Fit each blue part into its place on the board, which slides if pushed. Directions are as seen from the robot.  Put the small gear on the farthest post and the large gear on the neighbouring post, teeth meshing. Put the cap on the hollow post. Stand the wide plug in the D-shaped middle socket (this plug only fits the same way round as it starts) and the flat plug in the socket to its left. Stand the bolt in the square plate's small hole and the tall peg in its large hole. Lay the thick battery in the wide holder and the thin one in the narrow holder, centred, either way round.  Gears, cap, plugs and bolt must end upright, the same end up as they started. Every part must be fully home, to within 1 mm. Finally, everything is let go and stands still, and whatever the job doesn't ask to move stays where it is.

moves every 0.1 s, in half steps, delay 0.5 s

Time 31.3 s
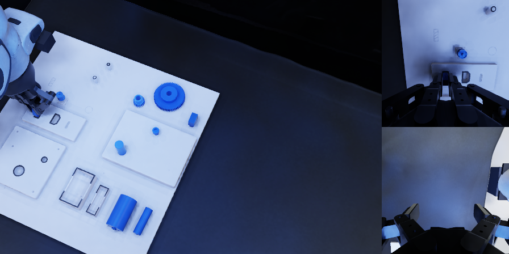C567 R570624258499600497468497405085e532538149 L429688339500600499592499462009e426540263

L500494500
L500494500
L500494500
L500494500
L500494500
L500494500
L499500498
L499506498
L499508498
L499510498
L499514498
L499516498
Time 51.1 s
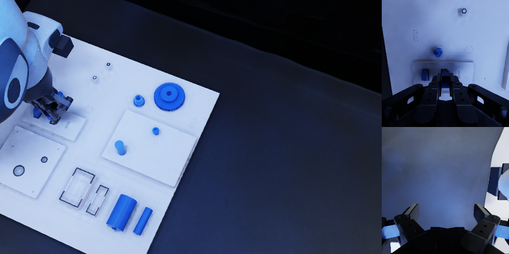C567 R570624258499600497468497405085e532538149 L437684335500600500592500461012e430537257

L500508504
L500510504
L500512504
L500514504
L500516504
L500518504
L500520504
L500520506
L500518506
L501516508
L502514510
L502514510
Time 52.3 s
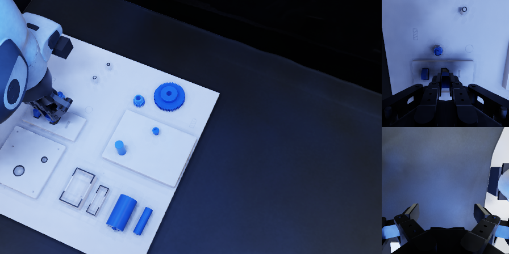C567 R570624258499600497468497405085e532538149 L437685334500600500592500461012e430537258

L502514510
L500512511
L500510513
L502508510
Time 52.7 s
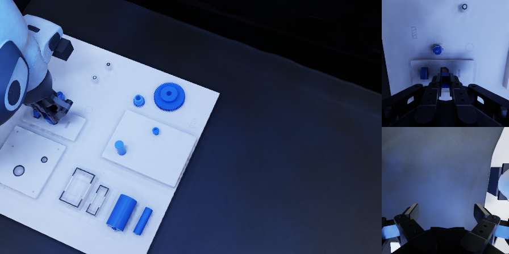C567 R570624258499600497468497405085e532538149 L437686334500600499592500461012e430538258

L501508508
L500508504
L501506502
hold
hold
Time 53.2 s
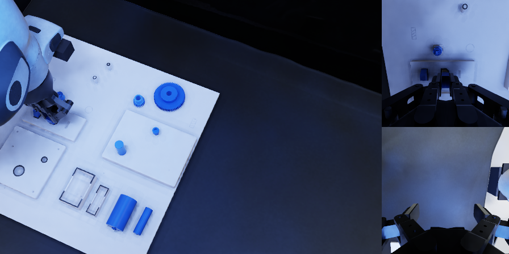C567 R570624258499600497468497405085e532538149 L437686335500600500592500460012e430538259

L501494502
L501494502
L500494500
L500494500
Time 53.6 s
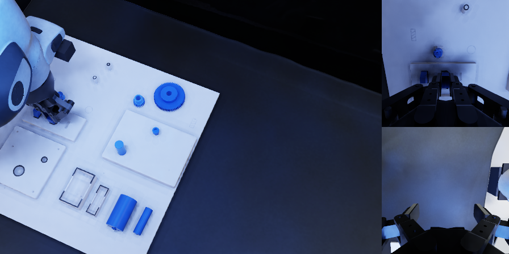C567 R570624258499600497468497405085e532538149 L437688335500600499592500460012e430539260

L500494500
L500494500
L500494500
L500494500
L500494500
L500494500
L500494500
L502500499
L501508497
L501512497
L501516497
L501518497
L501522497
L501522497
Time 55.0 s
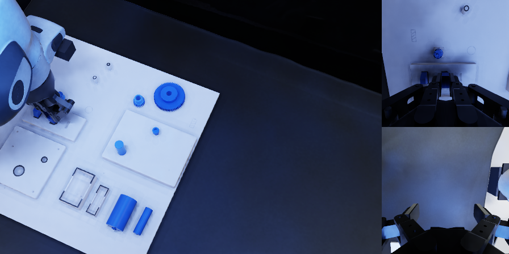C567 R570624258499600497468497405085e532538149 L437688335500600499592500460012e430539261

L501522497
L501522497
L501522497
L501520497
L502514499
L502512499
L502512499
L502506499499500498514
L502502499499500498514
L502500499499500498514
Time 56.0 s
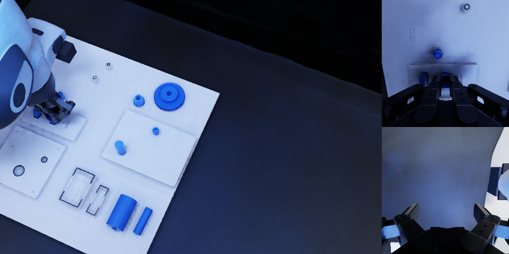C567 R570624258499600497468497405085e532538149 L437689335500600500592500460012e430539261

L501498497499498498506
L499482498
L499466496
L499454496
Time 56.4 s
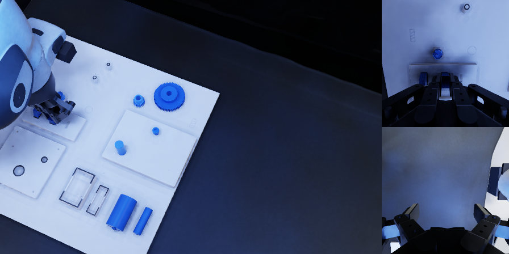C567 R570624258499600497468497405085e532538149 L437689335500600500592500460023e430539261

L498444494
L511448494
L526454495
L551466500
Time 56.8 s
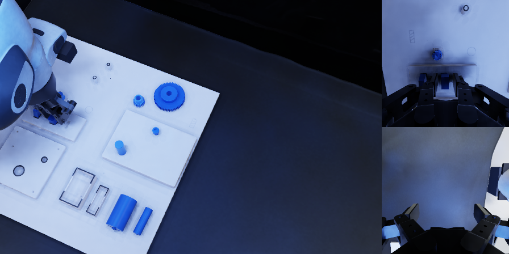C567 R570624258499600497468497405085e532538149 L438688336500600501591500460026e430539260

L576476503494498500500
L593484508494496500521
L599488512494496502521
L591494515494496502518
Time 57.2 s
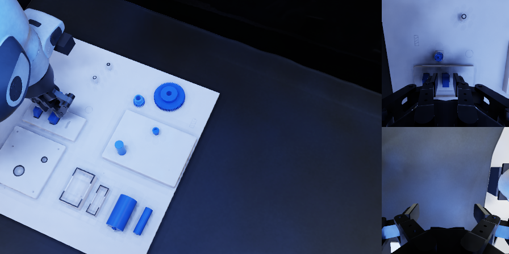C567 R570624258499600497468497405085e532538149 L438683337501600502591500459026e430537258

L588500518493496503510
L585502521493496503500
L583504522493496505500
L586502523493496505500
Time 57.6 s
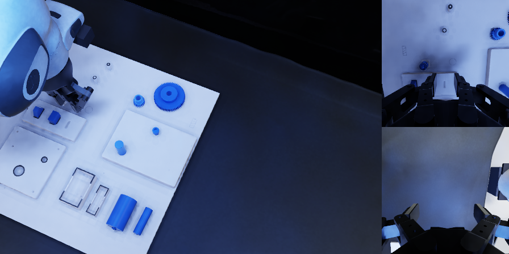C567 R570624258499600497468497405085e532538149 L451680339502600502591500459038e432537257

L588502524493496505500
L578502524494496507500
L573502524496496506500
L566504522496496506500
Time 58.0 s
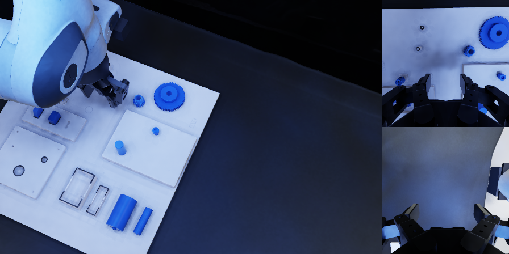C567 R570624258499600497468497405085e532538149 L465680342503600502591499459047e437539259

L552502519496496506500
L545504517494496507500
L535506514495496508500
L528506513497498508500
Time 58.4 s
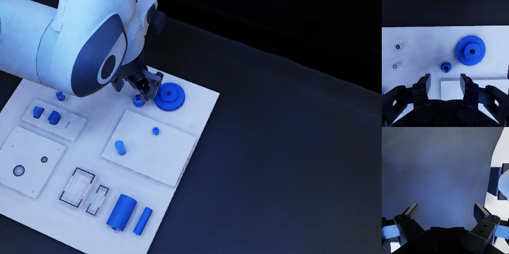C567 R570624258499600497468497405085e532538149 L480680345503600502591498459047e441542263

L521506511497498508500
L514508508497498508500
L509508507496496506500
L507510506496496506500
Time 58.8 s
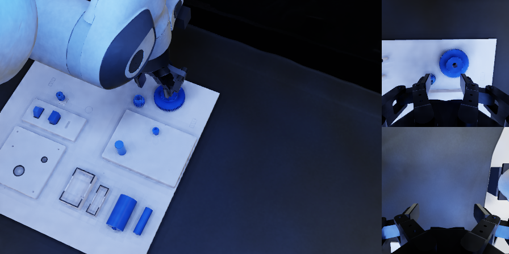C567 R570624258499600497468497405085e532538149 L488681347503600501591497460047e445544266

L504510505496496506500
L503510503497498508500
L501510504497498508500
L499506503497498508500
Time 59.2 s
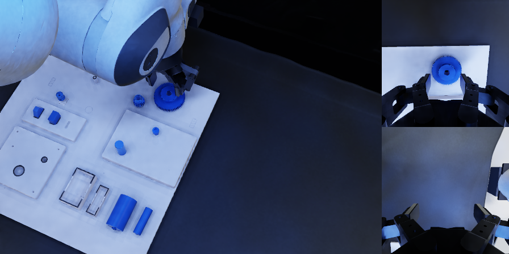C567 R570624258499600497468497405085e532538149 L492682348503600501591498460047e446546267

L497502503498496505500
L493500503498496505500
L493498503498496505500
L493498503498498505500
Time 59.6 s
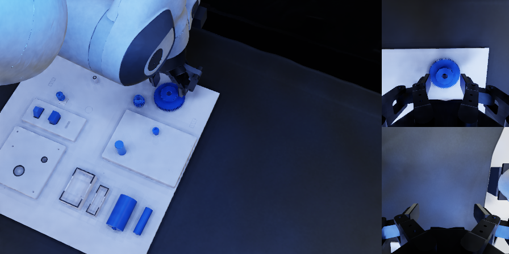C567 R570624258499600497468497405085e532538149 L493684348503600501591498460047e447547269

L493498503498498505500
L492498501498498505500
L493498503
L494498502
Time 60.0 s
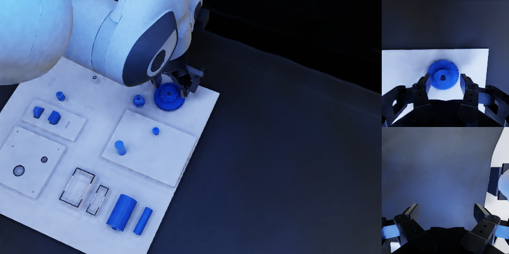C567 R570624258499600497468497405085e532538149 L493684348503600500592498460047e448548269

L496500501
L496500501
hold
hold
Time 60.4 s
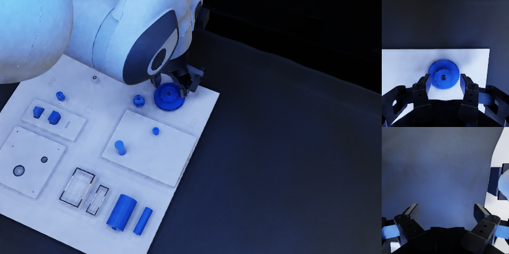C567 R570624258499600497468497405085e532538149 L493684349501600500592499461047e448548269

hold
hold
hold
L499508498
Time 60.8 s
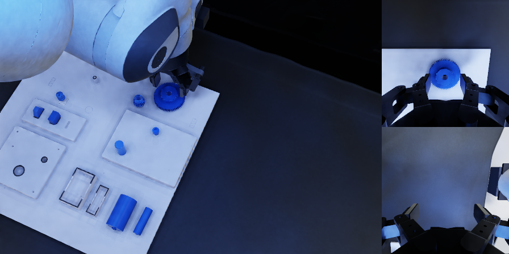C567 R570624258499600497468497405085e532538149 L493684349501600499592499461047e448548270

L499514498
L499516498
L499518498
L500520500
L501520504
L502518506
L503516507
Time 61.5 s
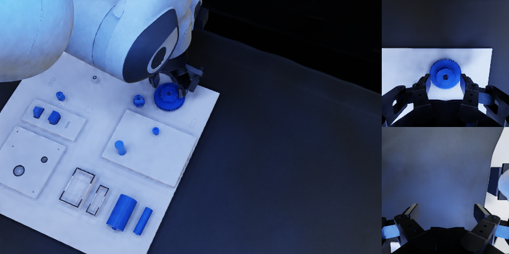C567 R570624258499600497468497405085e532538149 L492685348500600499592499461047e448548270

L505512507
L505506507
L505504507
L505502507
